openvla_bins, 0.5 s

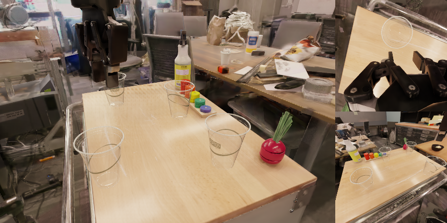R -111 -59 382, 1 92 38, -68 -27 68, 44. Camera 343, -2 -89 -46

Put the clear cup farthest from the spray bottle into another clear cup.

127 155 133 133 123 125 133
